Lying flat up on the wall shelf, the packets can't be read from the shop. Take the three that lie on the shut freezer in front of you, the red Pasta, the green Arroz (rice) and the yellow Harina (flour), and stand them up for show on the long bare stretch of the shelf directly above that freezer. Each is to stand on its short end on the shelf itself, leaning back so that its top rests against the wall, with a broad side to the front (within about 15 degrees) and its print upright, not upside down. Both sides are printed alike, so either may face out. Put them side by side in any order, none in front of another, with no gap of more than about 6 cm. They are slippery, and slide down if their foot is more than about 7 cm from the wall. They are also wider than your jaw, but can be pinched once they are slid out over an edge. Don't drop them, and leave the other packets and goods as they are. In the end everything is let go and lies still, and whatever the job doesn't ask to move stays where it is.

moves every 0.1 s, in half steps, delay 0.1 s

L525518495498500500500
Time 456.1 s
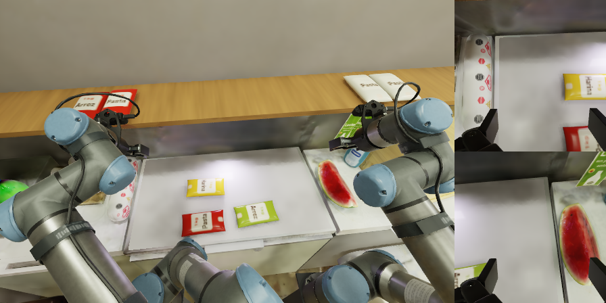C549 R603637377497587550600501504088 L420640368498588548600499507088

L547534491494498499500
L584560483490498499500
L603574478488496501500
L619584474486496501500
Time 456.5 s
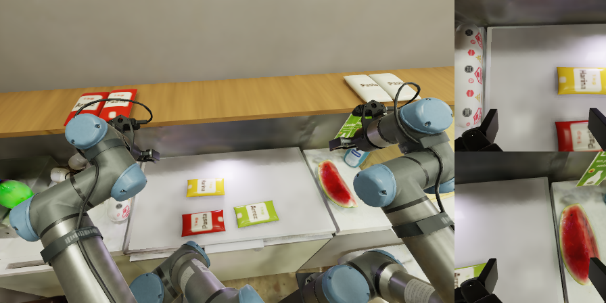C549 R603637377497587550600501504088 L430647366498590544600498508088

L617584474486496501500
L617584474486498499500
L617586476486498499500
L617584476486496499500
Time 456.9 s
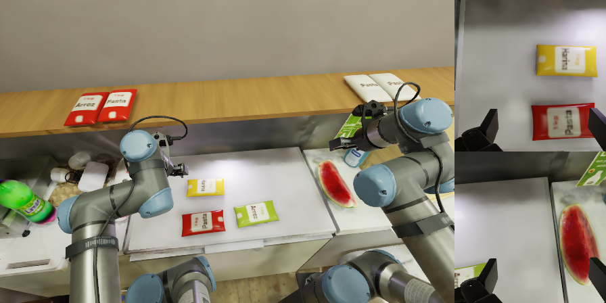C549 R603637377497587550600501504088 L452663361497593536599499510088

L617584476486496499500
L617586476486496499500
L617586476486496499500
L617586476486496499500
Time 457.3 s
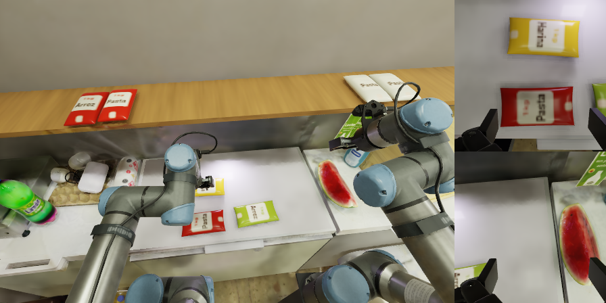C549 R603637377497587550600501504088 L473678356497596527599499513088

L617584474486496499500
L617586474486498499500
L617586474486498499500
L617586476486496499500
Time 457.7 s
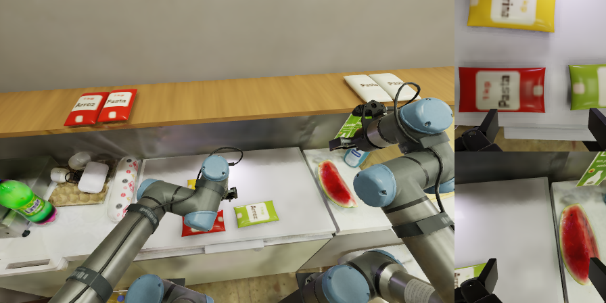C549 R603637377497587550600501504088 L495694352498598519599499515088

L617584476486496499500
L619582476486496499500
L619584476486498499500
L619584476486496497500
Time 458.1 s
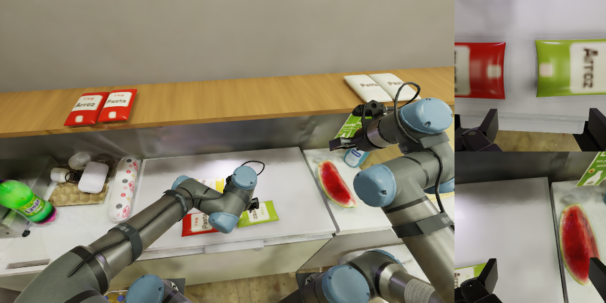C549 R603637377497587550600501504088 L516710347498600509598500518088

L619584476486496497500
L599570480488496497500
L580556484492498499500
L541528492
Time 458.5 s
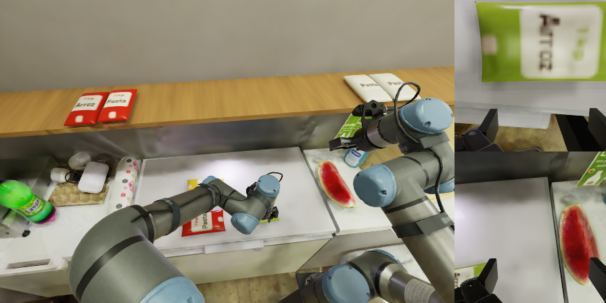C549 R603637377497587550600501504088 L536724343500600501598500520088

L521512496
hold
hold
L502510502
L502522502
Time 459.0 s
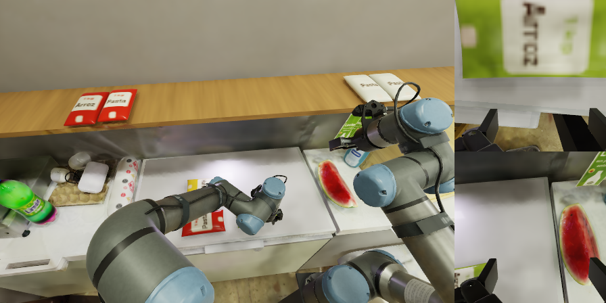C549 R603637377497587550600501504088 L540727342500600500598500520088

L500542502
L498554502
L498560502
L498560502
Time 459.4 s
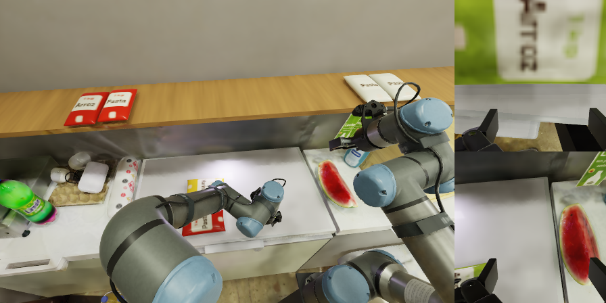C549 R603637377497587550600501504088 L540734343500600500598500520088

L497552506
L495544512
L494526517
L494514517
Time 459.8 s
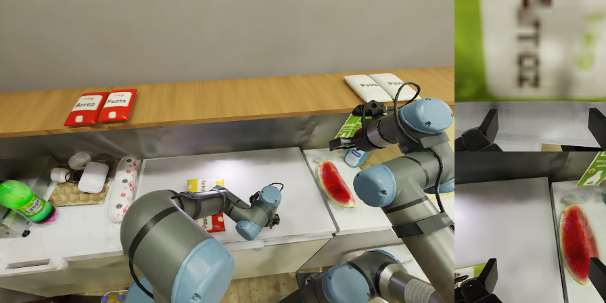C549 R603637377497587550600501504088 L540743344500600500598500520088

L497504512
L499500506
hold
hold
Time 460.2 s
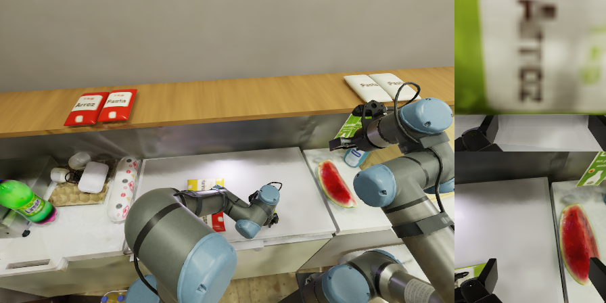C549 R603637377497587550600501504088 L539744346500600500598500520088

L493500509500516500500
L484498516500532500500
L473498527500554500500
L466498535500564500500
L467500543500574500500
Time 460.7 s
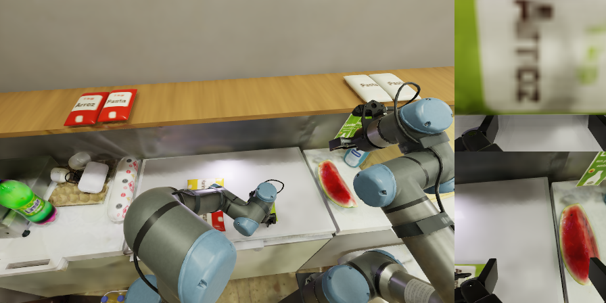C549 R603637377497587550600501504088 L536744349500600500600500497088

L471498545500574500500
L479498548500574500500
L483500549500574500500
L491502551500574500500
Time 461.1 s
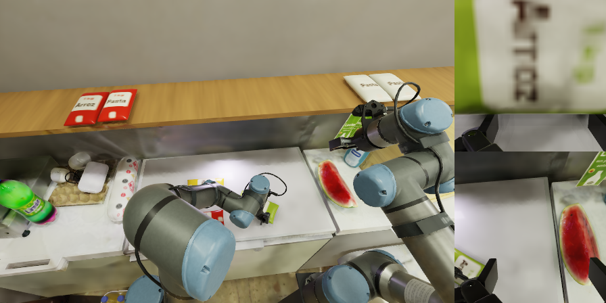C549 R603637377497587550600501504088 L531743357500600500587500452088

L495502552500574500500
L501500552500572500500
L505500551500574500500
L511500547498574500500
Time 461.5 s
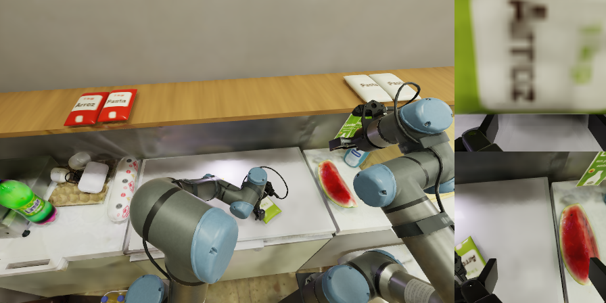C549 R603637377497587550600501504088 L530743367500600500556500417088

L515502546498574500500
L522502544500574500500
L526502543500574500500
L532500538500574500500
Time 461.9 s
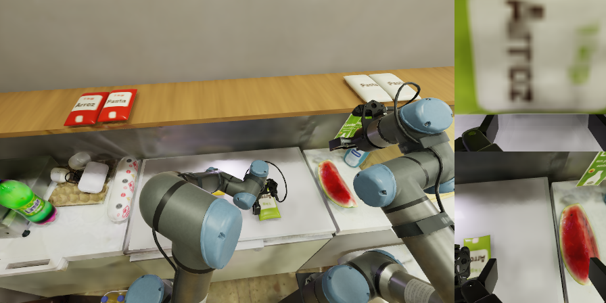C549 R603637377497587550600501504088 L533743375500600500511500401088

L537500532500574502500
L542502526500574500500
L542502524500574500500
L542502518500574500500
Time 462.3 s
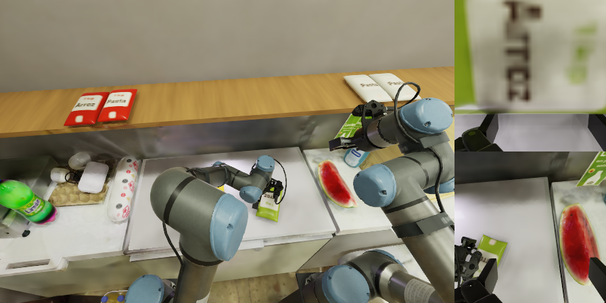C549 R603637377497587550600501504088 L540743381500600500464500407088

L545502513500574500500
L548502507500574502500
L548502503500574502500
L549502497500574500500
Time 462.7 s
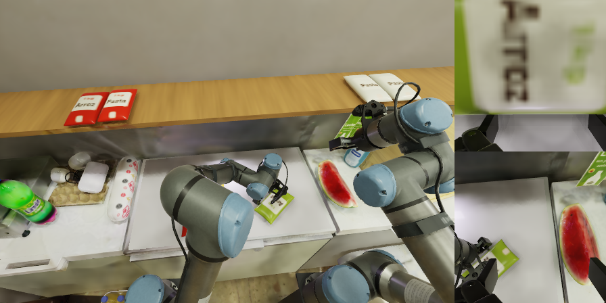C549 R603637377497587550600501504088 L548743384500600500426500433088

L545502493500574500500
L546502487500574500500
L544502482500574502500
L535502455500560500500
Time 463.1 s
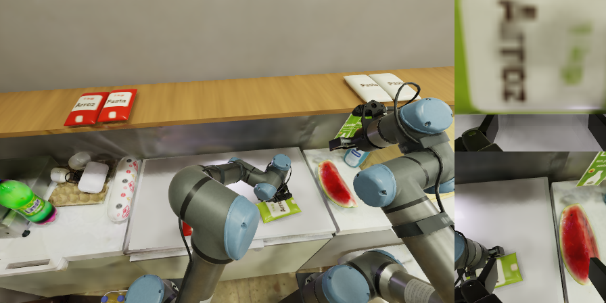C549 R603637377497587550600501504088 L557743383500600500403500475088

L525502430498546500500
L512500407498524500500
L508496402500512500500
L505498414502508500500
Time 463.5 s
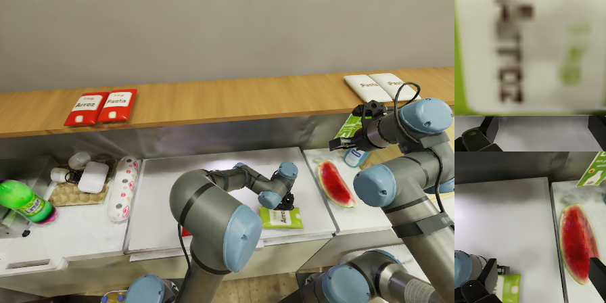C549 R603637377497587550600501504088 L561744370500600499400500501088

L505498432502512500500
L501498466500510500500
L502498484
L500498500
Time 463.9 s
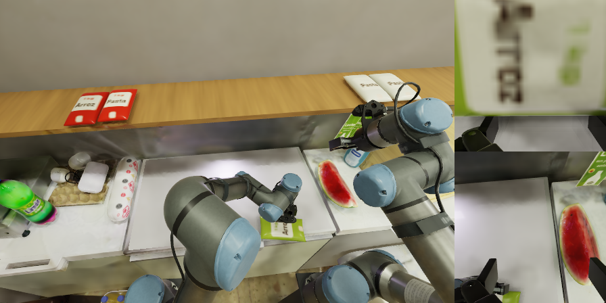C549 R603637377497587550600501504088 L561744359500600500400500506088

hold
L501498492
L500498482
R487522487495488489478 L501482492
R473542471490478479478 L501466508
R455574449479460466479 L494422516500498500469
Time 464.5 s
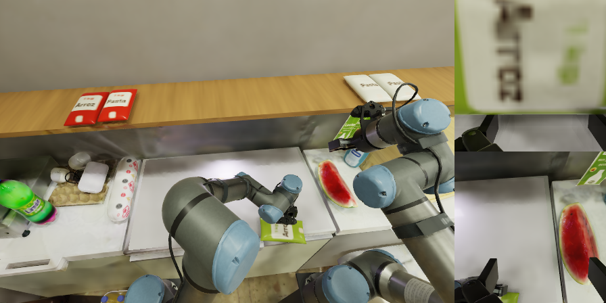C549 R602639375498588548600498508079 L561742358500600500400500506088

R446590436474452459495 L487390509500496500469
R441602430468442455500 L436408501502474500470
R441600430468442457500 L390452497502452500486
R443600432468442459500 L352490493500436500500
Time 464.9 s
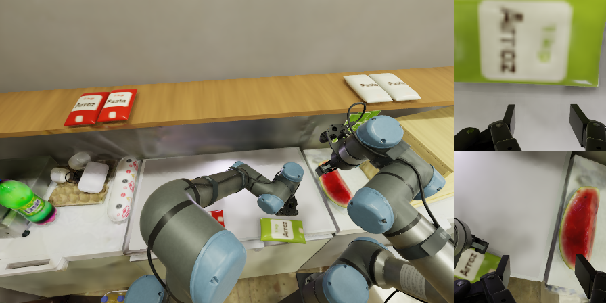C549 R592655364509594534589477540066 L555727359500600500400500497057

R443598430468442459500 L354494493500436498500
R441596430470440459500 L352500491500436498500
R439596429470438459500 L352498491502436500500
R437596429474438459500 L352498491500436500500
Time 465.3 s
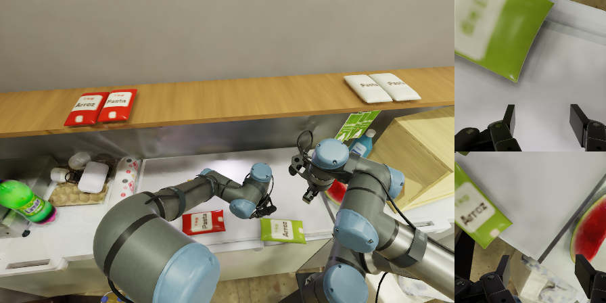C549 R581673351524595521559469574066 L528726357500600500410500457057

R435596429474438457500 L352498493500436500500
R437594427478438458500 L352500491500436500500
R439594425480436458500 L352500491500436500500
R444594424484434458500 L352500491500436500500
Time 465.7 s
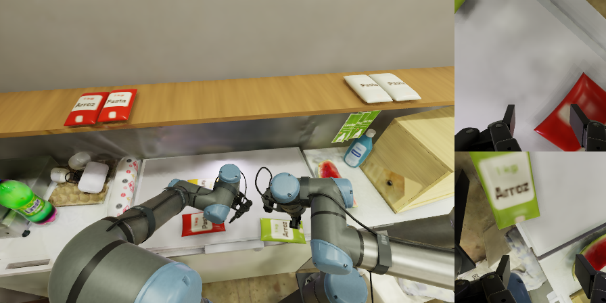C549 R569691338541589519517472595066 L500726356500600500434500425057

R447594424484434458500 L352500491500436500500
R455592425486434458500 L352500489500436500500
R461590428488434459500 L352500489500436500500
R471586435488434459500 L350500491500436500500
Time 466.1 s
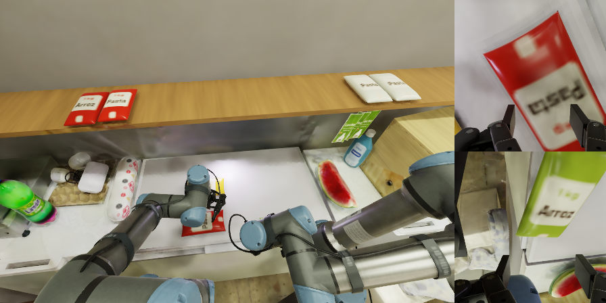C549 R560708324553579531470483594066 L473726354500600500470500405057

R478584439488434459500 L352500491500436500500
R489576451489436455500 L376500491500446500500
R492572457489438453500 L402500492500456500500
R499562470487442448500 L450500495500478500500
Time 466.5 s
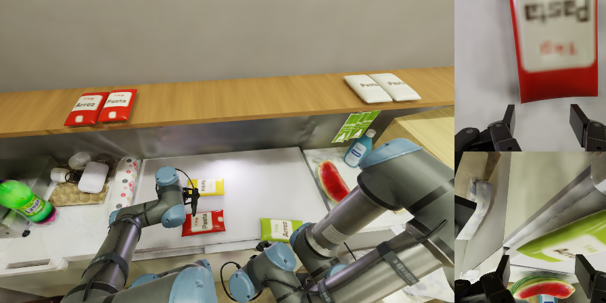C549 R556723313556567549432503573066 L448726353500600500507500400057

R502558476485444448500 L478500496500490500500
R505546488486448442500
R507542495486452440500
R508532505485458434500
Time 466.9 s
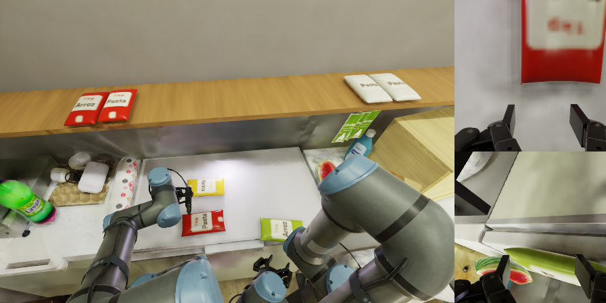C549 R557733310557552564418535544066 L444726352500600500514500401057

R507528509485462434500
R506520519483468430500
R506516523483470430500
R507510529484476426500
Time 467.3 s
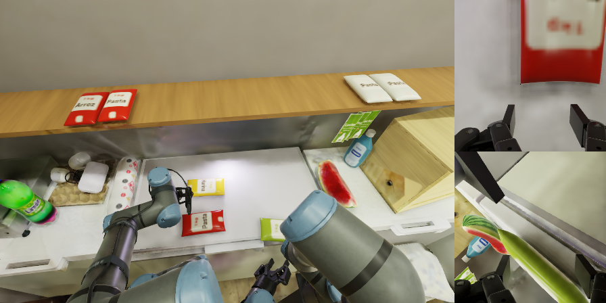C549 R558738312559534573434572521066 L444726352500600500514500401057

R509504533485478426500
R506498539486480424500
R503494545486480424500
R500492540490484437500
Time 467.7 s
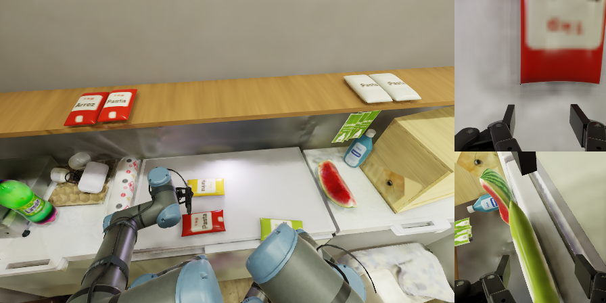C549 R559739318559513580473596505066 L444726352500600500514500401057

R498492536493486451500
R498494520496492476500
R501498508499496490500
R500500500
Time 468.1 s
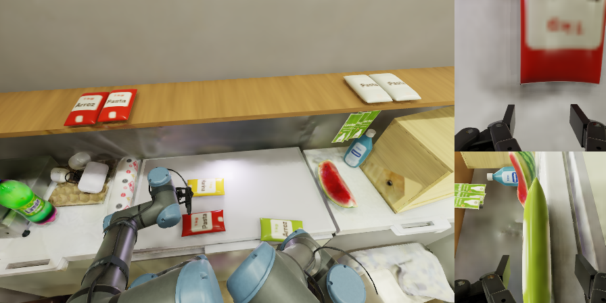C549 R559737324555500584500600500066 L444726352500600500514500401057

hold
hold
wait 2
R512498519
R522500538
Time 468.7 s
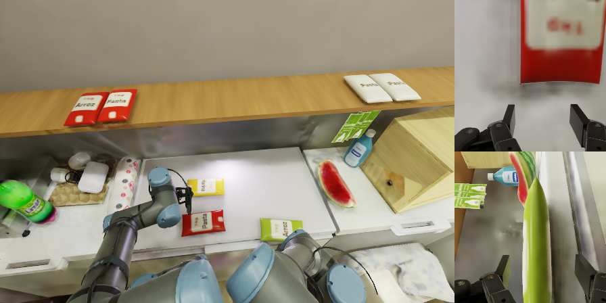C549 R559737324555500584500600500066 L444726352500600500514500401057

R533500554
R531500553
R521498534500500500460
R507500515500500500460
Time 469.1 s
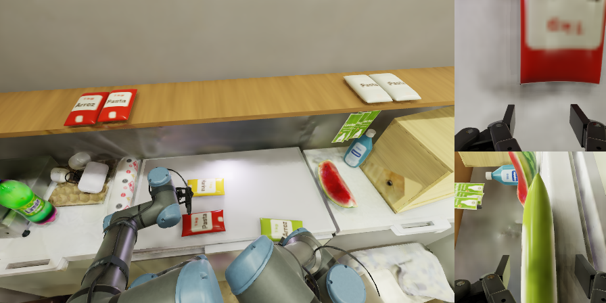C549 R564737333555500584500600500065 L444726352500600500514500401057

R498500500500500500460
R500500500500500500460
R500500500498500500467
R500500500498500500472
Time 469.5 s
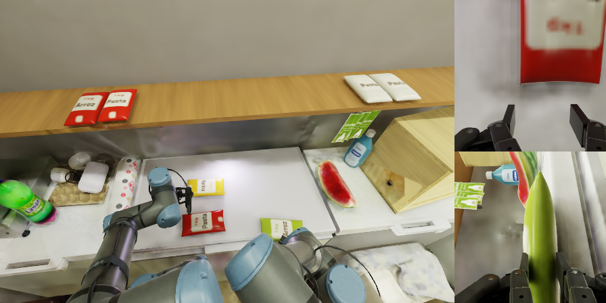C549 R565737334555500584500600501028 L444726352500600500514500401057

R500500500498500500473
R500500500500500500474
R496486504500500500474
R491474505
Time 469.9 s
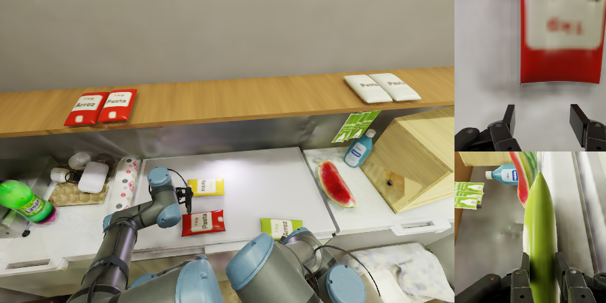C549 R565737334555500584500600500027 L444726352500600500514500401057

R487462509
R487464509
R491476507
R498490504
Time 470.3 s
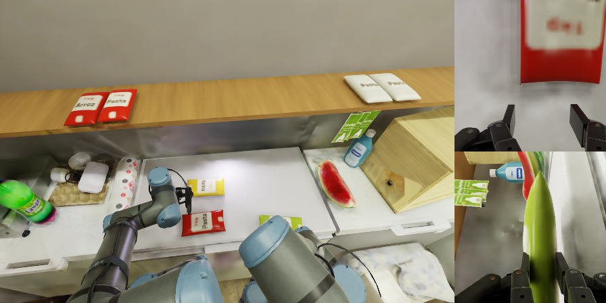C549 R563731335555500584500600500027 L444726352500600500514500401057

hold
hold
R493482509495500506490 L499500474
R486464517491498511490 L497500447
R472436533484498520490 L499500456
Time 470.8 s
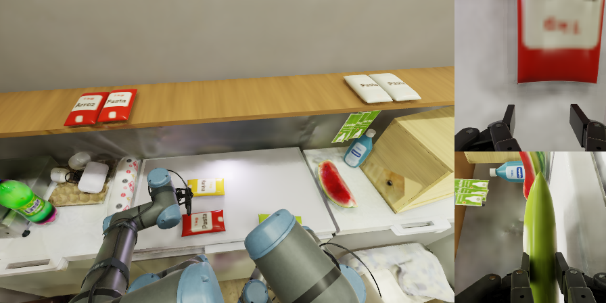C549 R562729336554502584498600498027 L444726350500600500514500401057

R465422543479496524490 L500500484
R452402551473498529490
R446392553469496531490
R440380552467498531490
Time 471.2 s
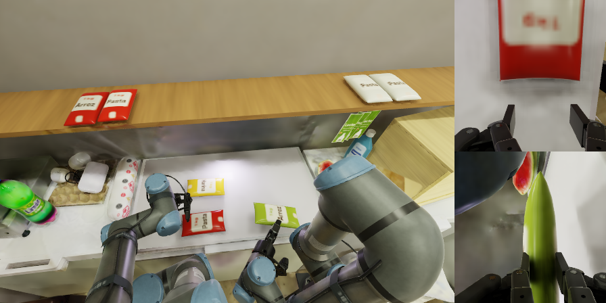C549 R555714344551523583482597484027 L443726346500600500514500401057

R443374548465498529490
R445368543467502527490
R452364541467504527490
R456362540469504529490
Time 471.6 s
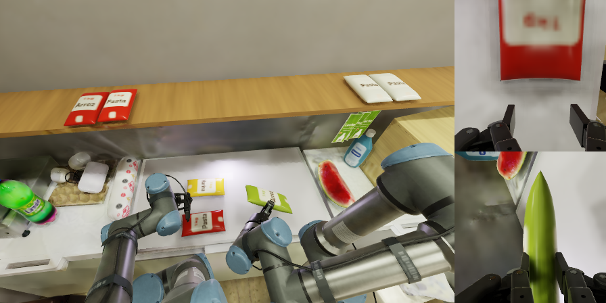C549 R544691352544549575465587464027 L443726346500600500514500401057

R460360538469504531490
R464360537468504535490
R466360539468504537490
R466358539470502539490
